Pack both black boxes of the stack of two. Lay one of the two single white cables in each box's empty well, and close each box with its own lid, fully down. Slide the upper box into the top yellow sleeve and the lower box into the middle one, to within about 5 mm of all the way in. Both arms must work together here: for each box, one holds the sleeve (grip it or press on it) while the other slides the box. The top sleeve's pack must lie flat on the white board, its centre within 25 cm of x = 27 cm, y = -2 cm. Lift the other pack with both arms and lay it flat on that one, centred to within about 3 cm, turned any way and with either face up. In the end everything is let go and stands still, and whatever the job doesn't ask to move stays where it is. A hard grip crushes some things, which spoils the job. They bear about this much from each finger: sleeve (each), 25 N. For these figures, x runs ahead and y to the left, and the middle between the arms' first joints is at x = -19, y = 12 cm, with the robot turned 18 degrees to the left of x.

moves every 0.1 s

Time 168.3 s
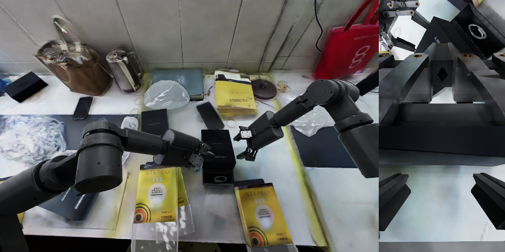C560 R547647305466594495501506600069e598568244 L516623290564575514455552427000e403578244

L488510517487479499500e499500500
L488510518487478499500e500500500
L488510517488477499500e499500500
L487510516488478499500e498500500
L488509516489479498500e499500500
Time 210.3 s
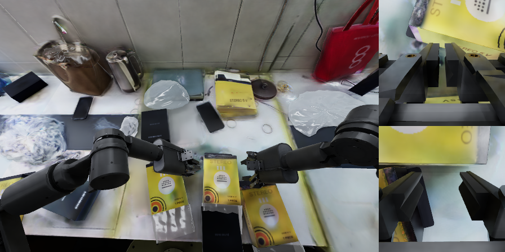C560 R549640282480597511505490599043e619569229 L505640285553585506521494402016e401581243

R500485501 L500486500500500500540
R500490501 L500490500500500500534
R500496500 L501495500500500500520
L500499500500500500511
hold
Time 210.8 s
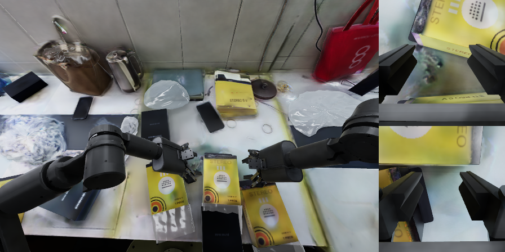C560 R549637282480597511505490599043e620568230 L505636285553584506521494402060e401580243

hold
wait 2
L506502499501500499500e501503497
L522506496504499494500e502511490
L539508490507499489500e501520481
L547507480507500486500e502524476
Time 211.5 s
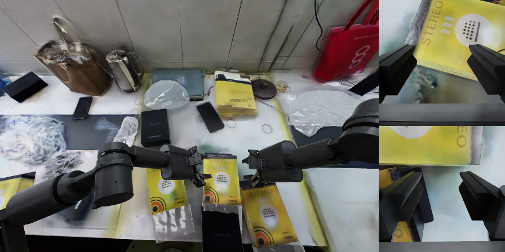C560 R549637282480597511505490599043e620568230 L517638282562577512521498402060e402584239

L544501477506501486500e502522477
L529499482504501490500e501515483
L512500492502500496500e500507493
L503500498
hold
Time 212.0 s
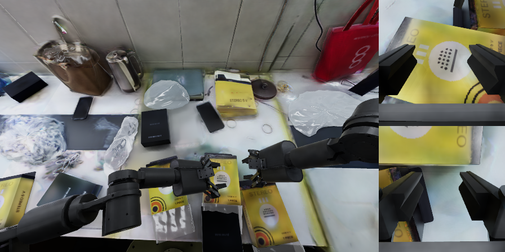C560 R549637282480597511505490599043e620568230 L527638276571569515521501402060e403590233

hold
hold
L499506500
L499512500
L500509500
L498506500e505508487
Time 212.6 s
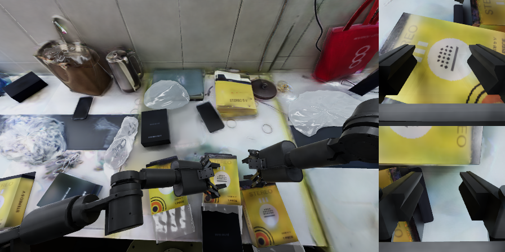C560 R549637282480597511505490599043e620568230 L527641276571568516521501402060e403591232

L496506499e505510485
L496507498
L496507498
L496504497
L497501497
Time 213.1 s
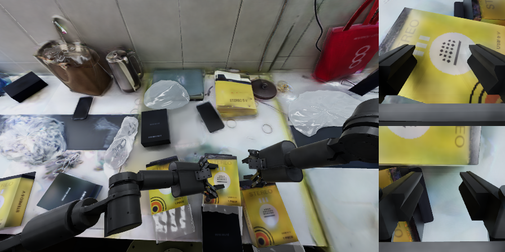C560 R549637282480597511505490599043e620568230 L526642276572567516521500402060e403594228

L498501495
L499501492e503506490
L500501491e504506488
L500501492
L500502495
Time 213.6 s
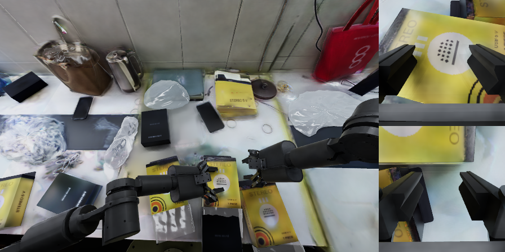C560 R549637282480597511505490599043e620568230 L526642273572568516522501402060e403596224

L497501497
L495501499
L494502499
L496501500
L496501500
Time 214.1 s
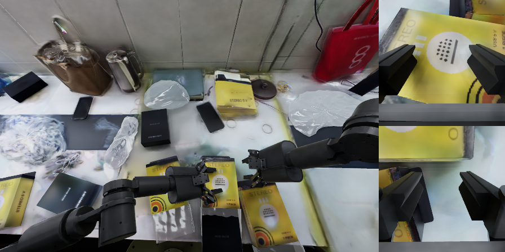C560 R549637282480597511505490599043e620568230 L524642273572567516521500402060e401597224

L496501499e501503495
L496501499e501503495
L496501499
L496501500
L498501500
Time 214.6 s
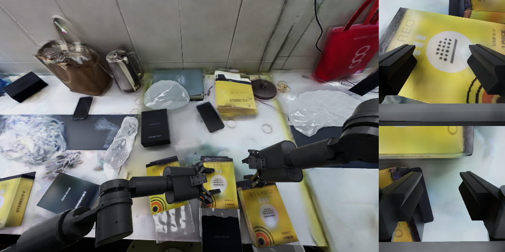C560 R549637282480597511505490599043e620568230 L522642272572567516521500402060e401598222

L498501499
L497501498500499500500
L497501498500498500500
L498502498500497500500
L498501498500497500500
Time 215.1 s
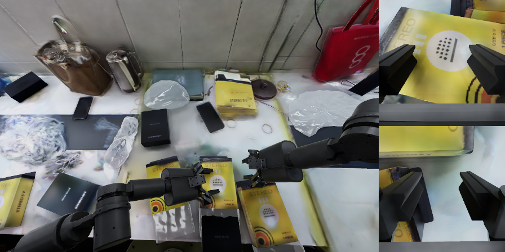C560 R549637282480597511505490599043e620568230 L521642272572567518524500403060e400599220

L498501498500498501500
L498501498500498501500
L497501498500497500500e503504490
L497501498
L498501498500498500500
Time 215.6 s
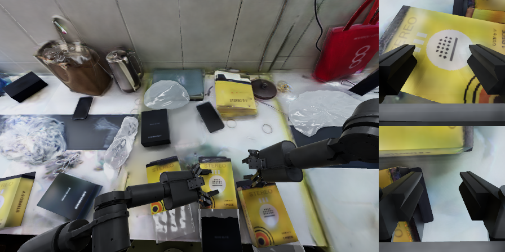C560 R549637282480597511505490599043e620568230 L520642271571567522529500404060e401601217

L499501499
hold
hold
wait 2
R499500499e500500500
R497500496498502501500e499500501
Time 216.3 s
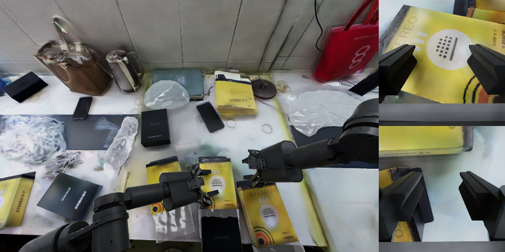C560 R549636281480597511506490599043e619568230 L520642271571567522530500404060e401601216

R493499492496504501500e497501502
R490499487495506501500e494502503
R487498483494507501500e493503504
R485498479492508501500e492503505
R483498475491510501500e490503506
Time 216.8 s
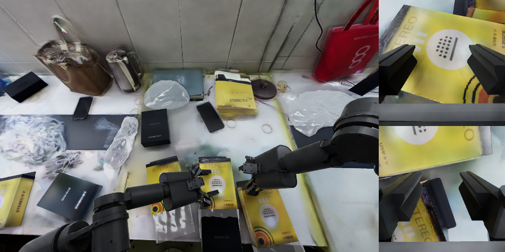C560 R543636273479598503521502598043e616569232 L520642271571567522530500404060e401601216

R482497472490511500500e489503506
R482495470489511499500e487503507
R483494468489512499500e486503507
R484493466489513498500e486503507
R485492465489513496500e484502508
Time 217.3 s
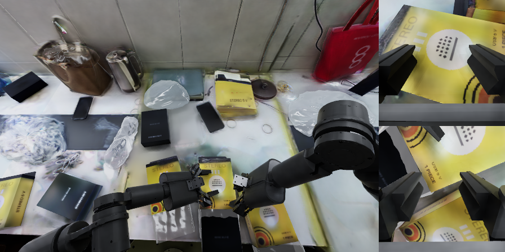C560 R534633257480597488545520587043e609570236 L520642271571567522530500404060e401601216

R487492465489513495500e483502508
R489491465489513494500e482502508
R491490466489513493500e482502508
R494489467490512492500e482501508
R496489468491512491500e482501507
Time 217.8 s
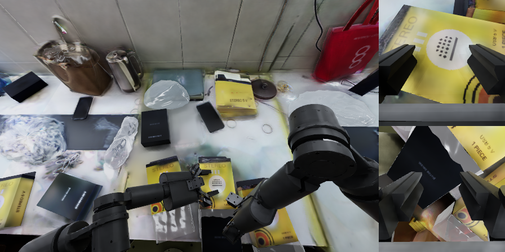C560 R529628239487595473569529567043e600571240 L520642271571567522530500404060e401601216

R498489471492511490500e482501507
R500488473493510490500e483500506
R501488475495510490500e484500505
R503490477496509490500e485500504
R504491481496508491500e487500504
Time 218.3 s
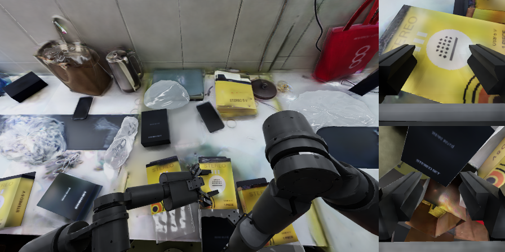C560 R530622226498593464585521548043e592571243 L520642271571567522530500404060e401601216

R504491484497507492500e488500503
R504492486498506492500e488499503
R504493488499505493500e490499503
R504494491499504494500e492499502
R503496494500502496500e494500501
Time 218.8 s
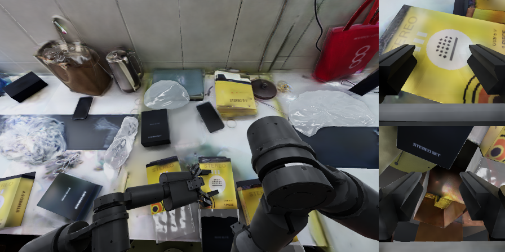C560 R532618220506592461592511539043e587571244 L520642271571567522530500404060e401601216

R501498497e497500501
Re499500500
hold
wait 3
R495515488496508498500e502511492
R487548461489522493500e508534473
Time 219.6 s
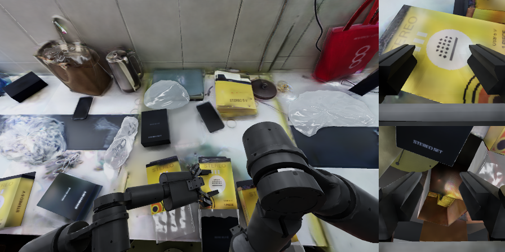C560 R530623215505590456595509529043e587574242 L520642271571567522530500404060e401601216

R484571437484530488500e512548457
R489559443487524489500e510538462
R496527472494510495500e505517481
R500505494
hold
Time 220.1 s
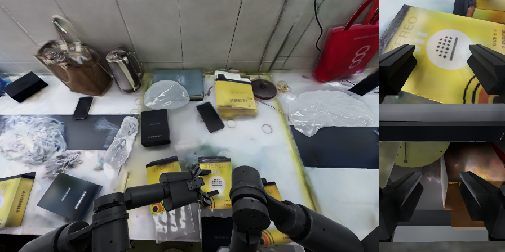C560 R526641198501582443600500502043e590587230 L520642271571567522530500404060e401601216

hold
hold
R498505503500500500527 L499501499
R496510506500500500527 L499502499
R495512507500500500520 L499502500
R494511506500500500505 L499502500
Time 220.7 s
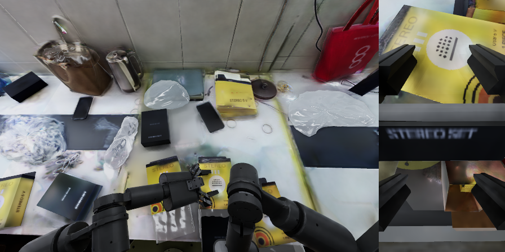C560 R524645201501582443600500502069e589587230 L520642271571567522530500405060e401602215

R496507504
R499503503
R500501504
R500501505
R499501505
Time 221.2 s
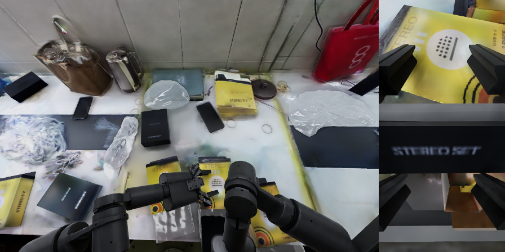C560 R524647202501582442600499502069e588587230 L520642271571567522530500405060e400602215

R499502504
R500504503
R500504502
R500504503
R500503505
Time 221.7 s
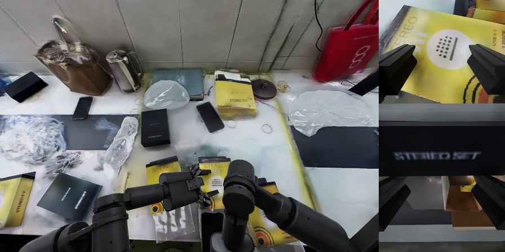C560 R524647203502581441600499502069e587587231 L520642271571567523530500405060e400602215

R499501507
R499500507
R499499508
R499498507
R500498507
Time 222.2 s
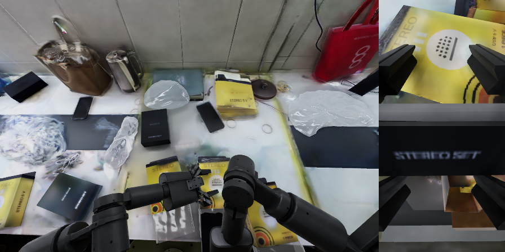C560 R524647206501581442600499502069e587586232 L520642272571567523530500405060e400602215

R500500509506500500500
R499501511512500501500
R499502513513499501495
R500504515511499500495
R500504515509500501495
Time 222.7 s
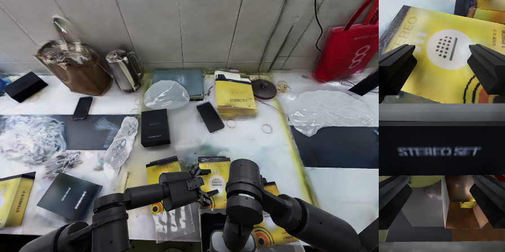C560 R523648213501591458600500502065e588584233 L520642272571567523530500405060e400602215

R499503512507500501500
R500503512508500500500
R500503513509500500500
R499503515509500500500
R499503512507500500500
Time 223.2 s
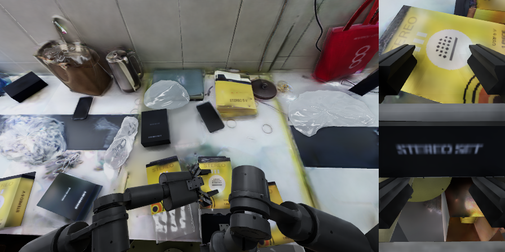C560 R523650219501596472600500502064e590583234 L520642272571567523530500405060e400602215

R500503512508500501491
R500503514510500501491
R500503515511500500493e503492506
R499503513510499500500e502491507
R499502514510499500496
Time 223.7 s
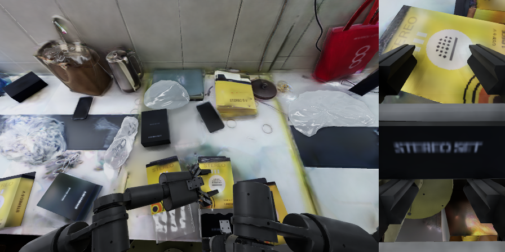C560 R524651226501599489600499502053e591581236 L520642272571567523530500405060e400602215

R500502515510500500500
R499503515511500501500
R499503513510500501500
R500502513509500500500e501492506
R500502515509500500500e500490508
